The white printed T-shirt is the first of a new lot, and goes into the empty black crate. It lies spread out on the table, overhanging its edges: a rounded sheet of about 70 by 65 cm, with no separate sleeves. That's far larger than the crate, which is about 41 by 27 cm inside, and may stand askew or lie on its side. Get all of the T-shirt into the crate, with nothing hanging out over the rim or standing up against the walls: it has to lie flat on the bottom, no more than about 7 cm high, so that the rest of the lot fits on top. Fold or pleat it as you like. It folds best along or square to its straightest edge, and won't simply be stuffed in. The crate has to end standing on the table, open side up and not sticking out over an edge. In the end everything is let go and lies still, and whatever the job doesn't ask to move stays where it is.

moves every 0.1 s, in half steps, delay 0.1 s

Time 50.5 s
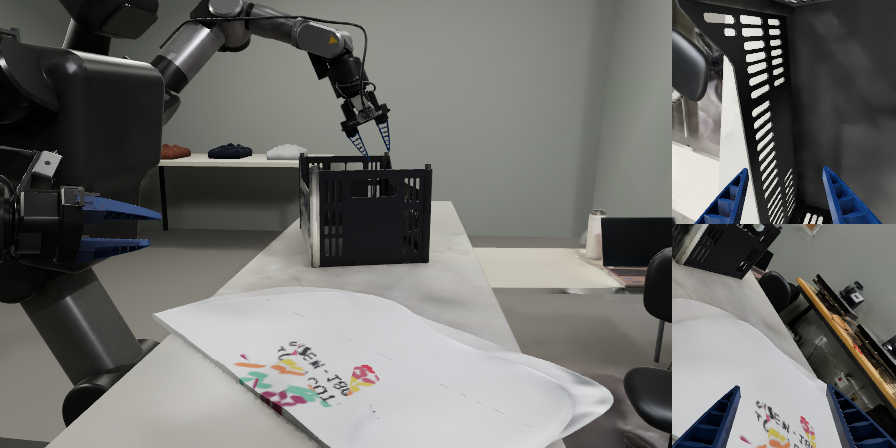C511 R441534408583515554547430446060e371459362 L529519552540592498408540495049e439439563

L458484440490512498500
L457486441492512500500
L457490439493514501500
L456494440493514501500
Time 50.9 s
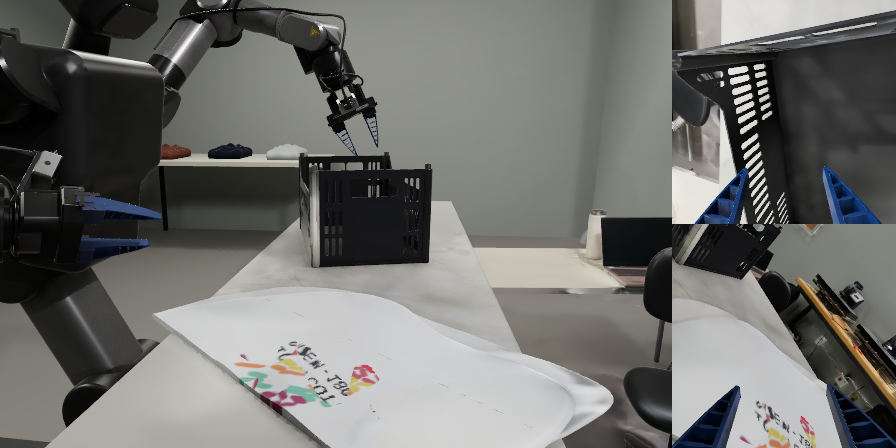C511 R441534408583515554547430446060e371459362 L521516541539591489408539501049e433436566

L456494440493514501500e481500518
L456496440493516504500e487502515
L453502437496518507500
L454504438496518507500
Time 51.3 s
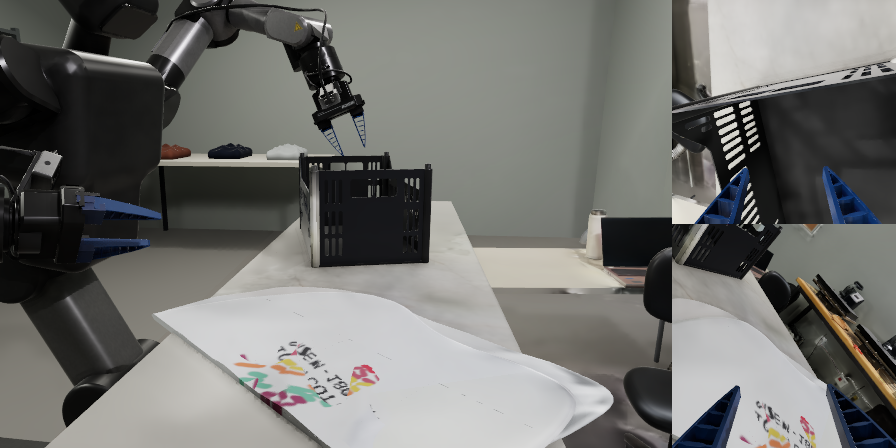C511 R441534408583515554547430446060e371459362 L512516529535592482407537508049e431435567

L451506438496518507500
L451510438497518508500
L451510441498518507500
L450514443498518507500
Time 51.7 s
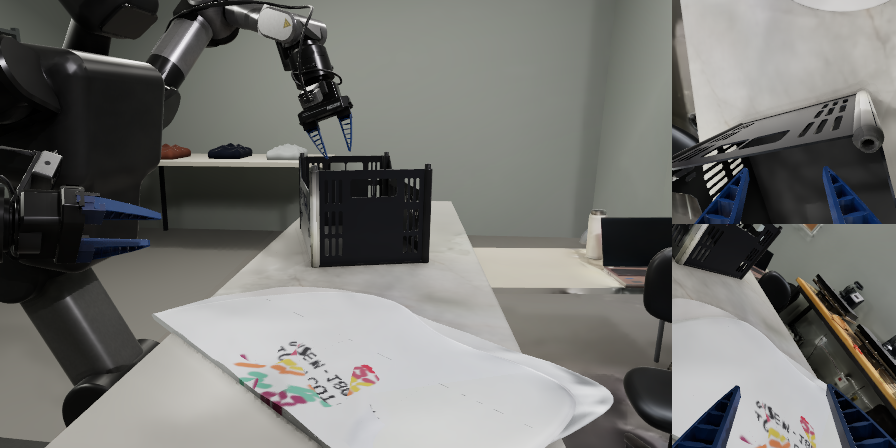C511 R441534408583515554547430446060e371459362 L504517519529593476407533517049e430435566

L450516443498520510500
L453516443498520510500e514504492
L450524448500518508500e514506492
L447528448500520508500
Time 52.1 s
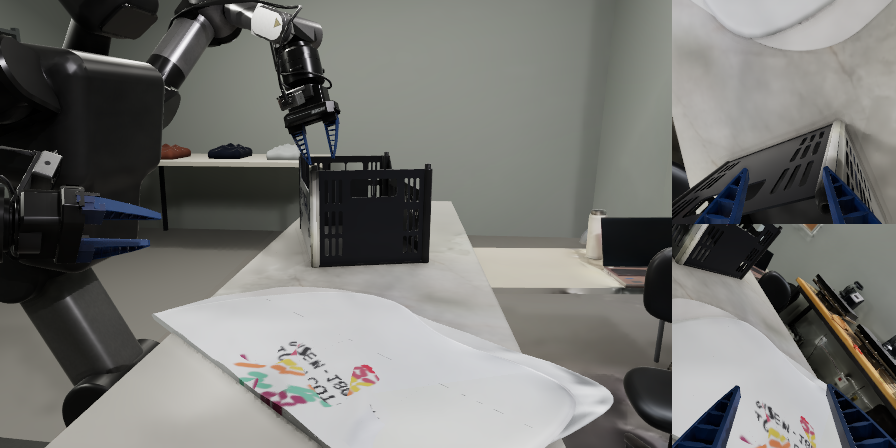C511 R441534408583515554547430446060e371459362 L494521507519594472409527530049e433434564

L448528450500520508500
L450532451500518508500
L448538455503520509500
L448538458503520509500
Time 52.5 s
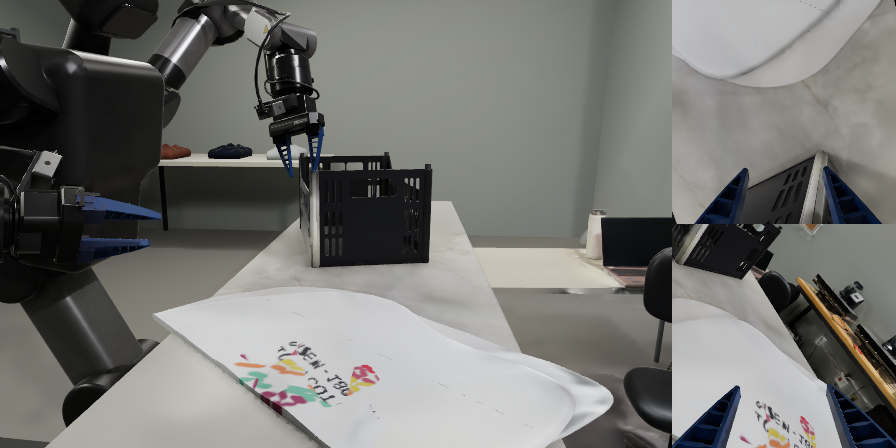C511 R441534408583515554547430446060e371459362 L484527497510595470412522543049e436435560

L450540460503518509500
L448544461503518509500
L448546464504520510500
L450548468506520509500
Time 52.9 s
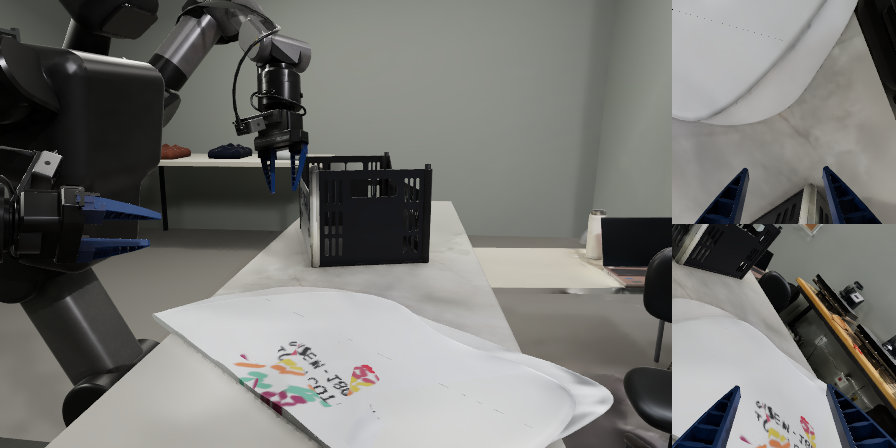C511 R441534408583515554547430446060e371459362 L475535489500596472417516554049e440435553

L448552469504518507500
L448552472504518507500
L449552474506518509500
L452552474506520509500e535528464
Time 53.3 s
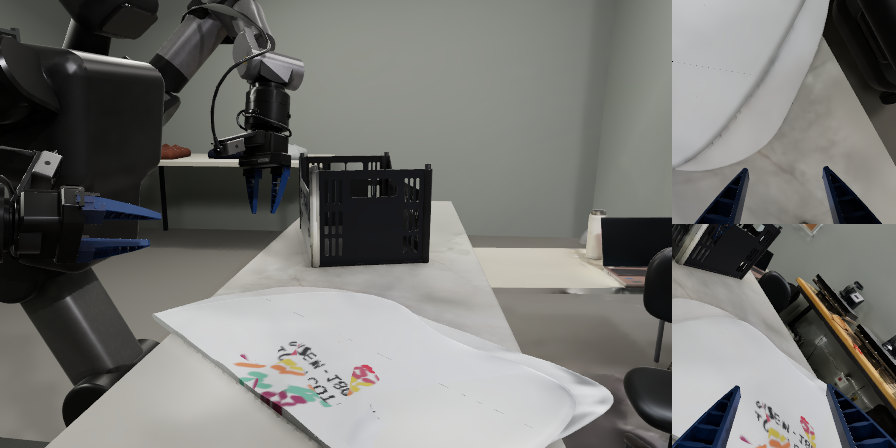C511 R441534408583515554547430446060e371459362 L466545483492597475424510564049e446438545

L451552475506518509500e536532465
L449554474506518509500
L451554472504518507500
L457548475504516507500
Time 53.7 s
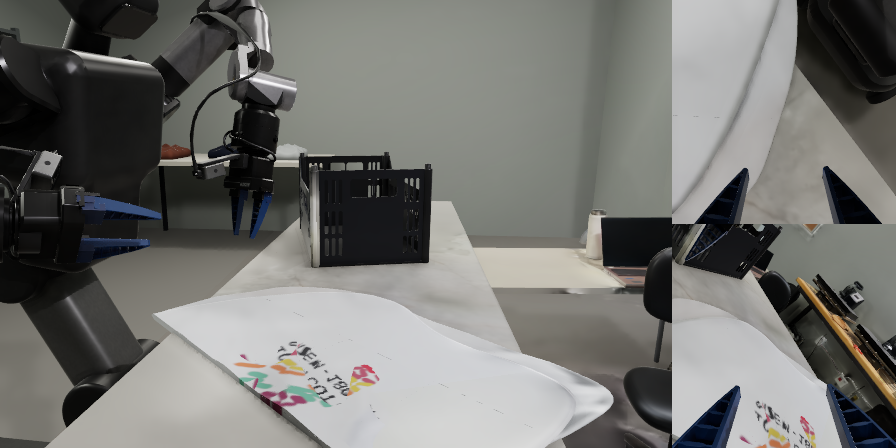C511 R441534408583515554547430446060e371459362 L457556478485597481432504574049e452443537

L472530485503512503500
L476524487503510503496e520528489
L476524487501508504500e521532493
L473524487501508504500
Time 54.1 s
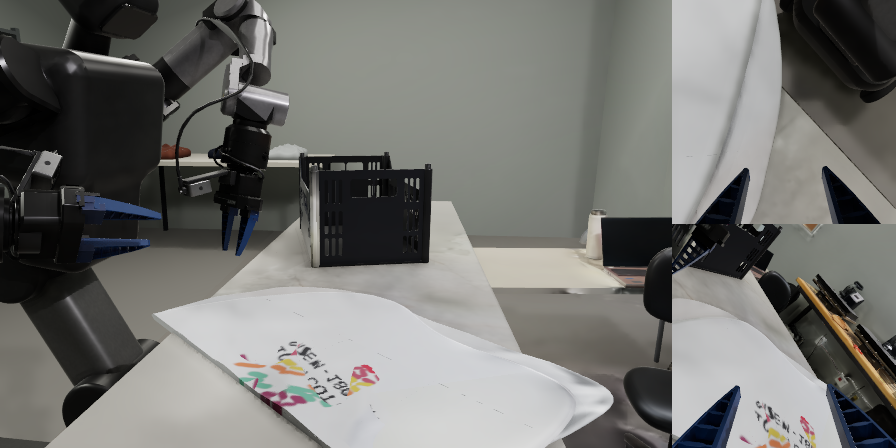C511 R441534408583515554547430446060e371459362 L452562475481597484438501578046e455447532

L480520491501508504500
L483516491500506503500e514524495
L486512494501504501500
L486510494
